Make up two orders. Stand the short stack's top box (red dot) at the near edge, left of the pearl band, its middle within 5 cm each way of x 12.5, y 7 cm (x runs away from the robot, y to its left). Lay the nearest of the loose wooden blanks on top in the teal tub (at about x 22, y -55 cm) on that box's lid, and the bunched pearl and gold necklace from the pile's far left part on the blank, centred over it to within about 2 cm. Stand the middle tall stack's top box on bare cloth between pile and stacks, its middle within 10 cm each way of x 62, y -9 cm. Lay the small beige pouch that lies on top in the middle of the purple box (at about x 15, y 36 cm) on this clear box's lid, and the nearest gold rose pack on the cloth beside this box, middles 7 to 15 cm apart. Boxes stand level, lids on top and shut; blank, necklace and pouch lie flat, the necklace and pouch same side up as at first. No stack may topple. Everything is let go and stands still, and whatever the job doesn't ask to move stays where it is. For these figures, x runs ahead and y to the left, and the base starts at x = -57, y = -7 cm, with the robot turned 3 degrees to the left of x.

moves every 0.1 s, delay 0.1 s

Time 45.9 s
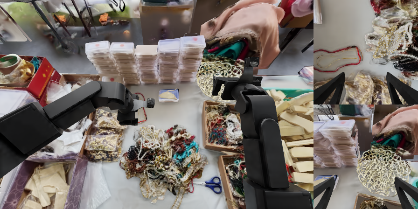C560 R563599337500542591600500500099e575606221 L469634306519598507504506400069e394572265

L461500447506499503500
L462501447507499503500
L464501449506498503500
L467501452505499503500
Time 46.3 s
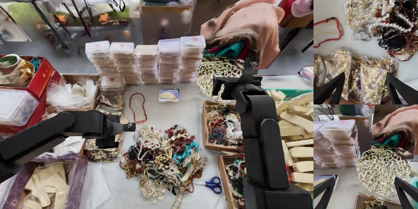C560 R563599337500542591600500500099e575606221 L452637288513598518507517402069e381566247

L472504462504499502500
L475508469502499501500
L479511480
L482513487
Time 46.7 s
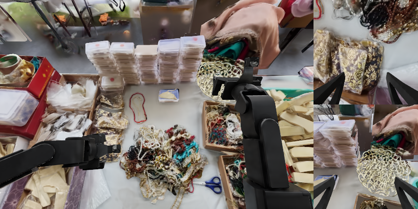C560 R563599337500542591600500500099e575606221 L444640278512597521507520402069e376560238

L488509495
L490506496
L494501498
L494501498
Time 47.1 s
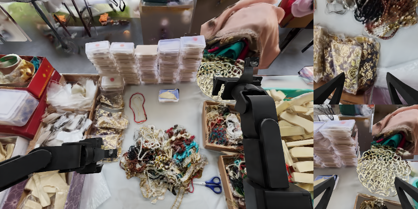C560 R563599337500542591600500500099e575606221 L443642277513597521507521402069e375559237

L495501498
L495501498
L497500499
hold
hold
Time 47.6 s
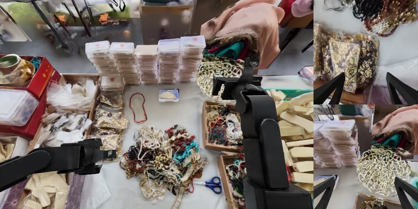C560 R563599337500542591600500500099e575606221 L442642277512597521507520402069e374559236

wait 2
L499507500
L498515500
L499521500
L503521501
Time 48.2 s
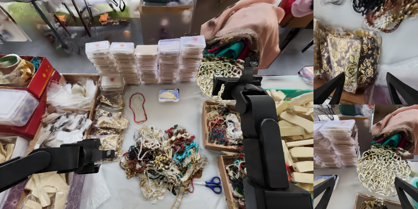C560 R563599337500542591600500500099e575606221 L438648278510597522507522403069e375560236

L508517500
L508513501
L506510502
L507509502
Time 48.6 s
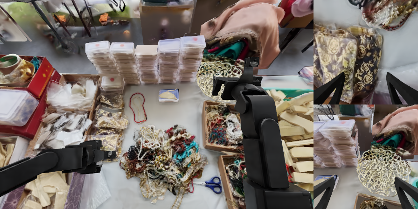C560 R563599337500542591600500500099e575606221 L438653278510597521508521402069e377563236

L508508502
L508507503
L509507504
L508507505
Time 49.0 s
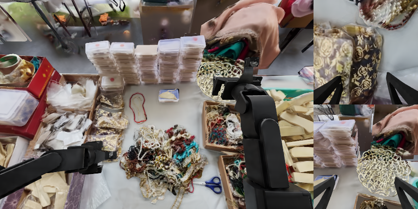C560 R563599337500542591600500500099e575606221 L438656278510597521508520402069e378564236

L508504505
L508501504
L509499504
L509499504
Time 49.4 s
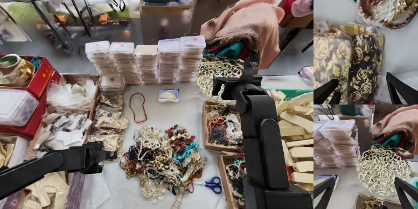C560 R563599337500542591600500500099e575606221 L438657278510597521508520402069e378565237

L507499502
L503499500
hold
hold
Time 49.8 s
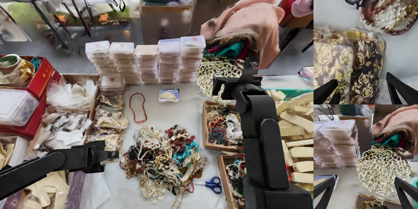C560 R563599337500542591600500500099e575606221 L440657279511597521508521402069e379566237

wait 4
L500499501500500500487
L500499501500500500487
L500499504500499500480
L500499505500499500488
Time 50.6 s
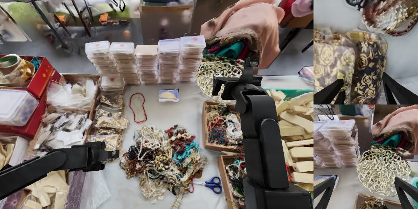C560 R563599337500542591600500500099e575606221 L440657280511597522508521403050e379566238

L500500507500500499483
L498500506500500500490
L496500505500499501461
L498500502500499500466
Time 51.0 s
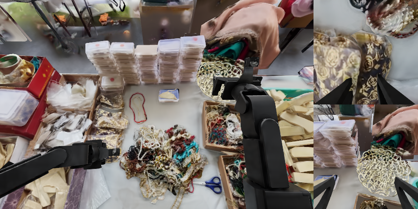C560 R563599337500542591600500500099e575606221 L441656281512597522507521403033e379566238

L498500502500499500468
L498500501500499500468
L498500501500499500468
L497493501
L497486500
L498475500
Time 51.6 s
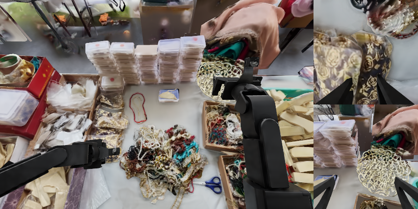C560 R563599337500542591600500500099e575606221 L441656281512597521509520402033e379565238

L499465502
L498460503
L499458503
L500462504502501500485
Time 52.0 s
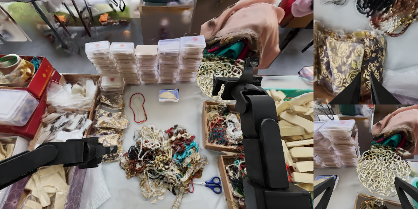C560 R563599337500542591600500500099e575606221 L441644280512597520509519402000e376561238

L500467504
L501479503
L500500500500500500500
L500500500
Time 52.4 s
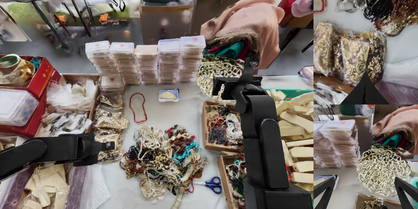C560 R563599337500542591600500500099e575606221 L441637281512597521509520402000e374557238

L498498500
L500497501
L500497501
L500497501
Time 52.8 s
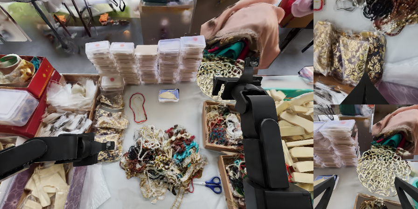C560 R563599337500542591600500500099e575606221 L441638281511597520510519402000e374557238

L502502494502498499540
L503508488503496499540
L505512478500496499540
L508511478499496499540
L507505487499498499528
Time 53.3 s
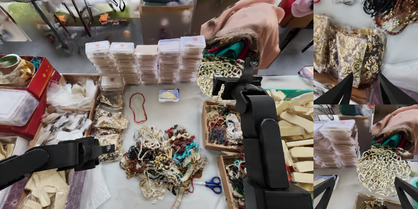C560 R563599337500542591600500500099e575606221 L441642278509597524517523404061e374559235

L506501491499500498515
L503498496
L502499495
L502499495
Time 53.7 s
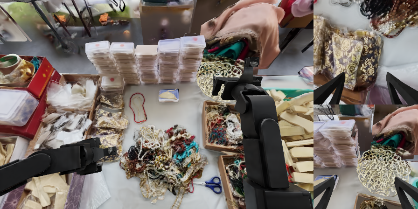C560 R563599337500542591600500500099e575606221 L441642277509597524517522404069e375560234

L502499495
L502498497
L501498498
hold
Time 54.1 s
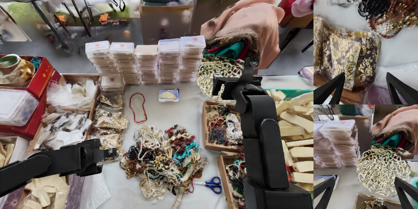C560 R563599337500542591600500500099e575606221 L442642276510597524517522404069e375560234

hold
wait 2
L500507502500499501500
L501515503500497501500
L502523503
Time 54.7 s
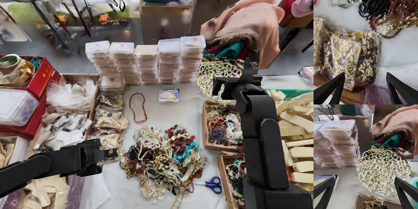C560 R563599337500542591600500500099e575606221 L442643277509596525518523404069e375561234

L499526502
L495521502
L494516503
L496514503
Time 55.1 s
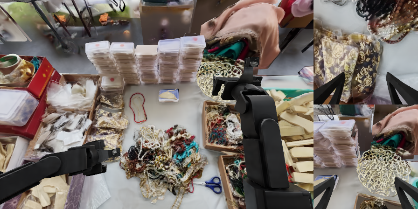C560 R563599337500542591600500500099e575606221 L443650277509596525519523404069e378565234

L497513503
L497511504
L497510505
L498510506
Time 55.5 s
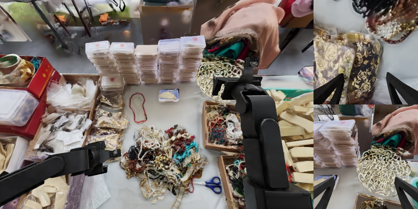C560 R563599337500542591600500500099e575606221 L442654277509597524519522404069e379567234

L498510506
L498508505
L497505504
L497504503
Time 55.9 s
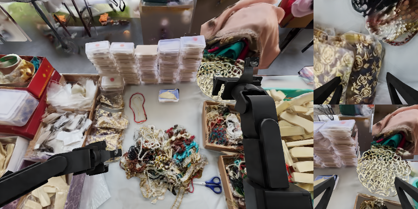C560 R563599337500542591600500500099e575606221 L442656278509597524520522404069e380568234

L498503503
L498503503
L499502503
L499501502
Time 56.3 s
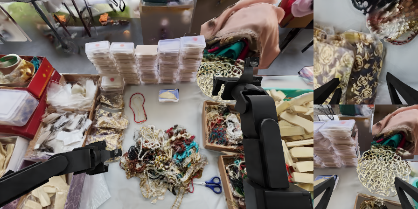C560 R563599337500542591600500500099e575606221 L442656279509597524520522404069e380568235

hold
hold
hold
hold
L500499501500500499487
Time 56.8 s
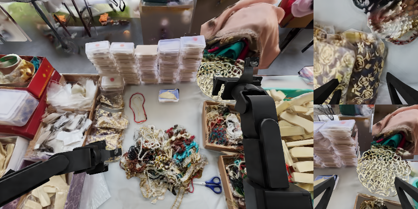C560 R563599337500541591600500500099e575606221 L442657279508597524520522404069e380568235

L500499501500500499487
L499499503500500500480
L498499504500500500488
L498499506500500500483
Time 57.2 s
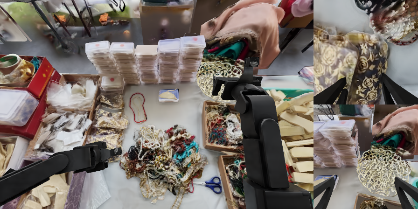C560 R563599337500541591600500500099e575606221 L442656280509597525519523404044e380568235

L499500506499500500489
L500500504500499500461
L500499503500499499466
L501499500500500499467
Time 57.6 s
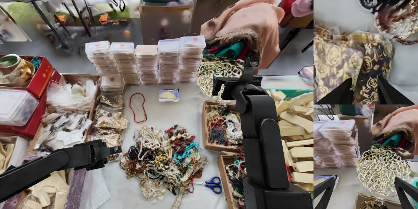C560 R563599337500541591600500500099e575606221 L441657281509597524519522404034e380568236

L500499501500499500467
L500499501500499500467
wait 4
L500492499
L500485499
L500474501
L500465502
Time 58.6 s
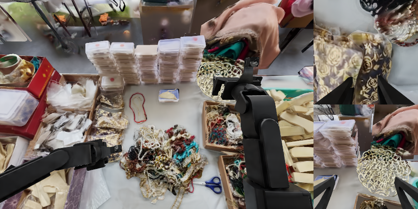C560 R563599337500541591600500500099e575606221 L443652281510597522521520404034e379566236

L496459502
L498457502
L501462502502502499490
L501466503503502499490
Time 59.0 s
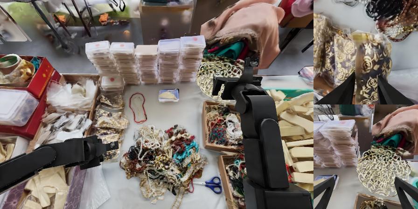C560 R563599337500541591600500500099e575606221 L443641280510597522521519404034e376562236

L499478504503502500490
L498486503
L498492503
L498492503
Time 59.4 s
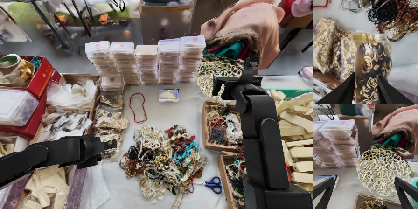C560 R563598337500541591600500500099e575606221 L443638281510597523520520404034e375559236

L497492502
L498492503
L497494503
L499496502
L499498500
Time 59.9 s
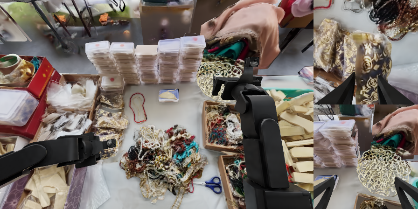C560 R563598337500541591600500500099e575606221 L442636281510597524520522404034e374558236

hold
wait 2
L512496508
L523493516
L545489529
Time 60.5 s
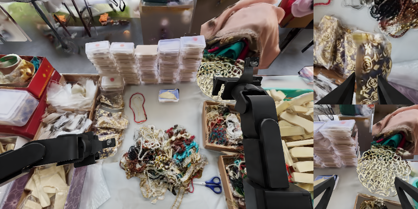C560 R566598333500541591600500501099e578605217 L448633281507597524520522405034e381562235

L556490531500501497490
L558491535500501497490
L554495535
L551501535499502499490
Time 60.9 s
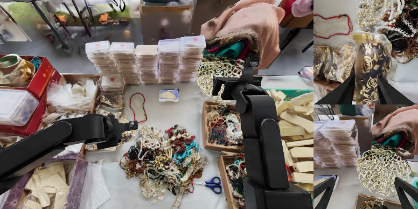C560 R566598333500541591600500500099e578605217 L467628293509596525520523405034e392573246

L552504535499503499490
L552508535498504500490
L552510535498505500490
L551512535498504500490e547502547
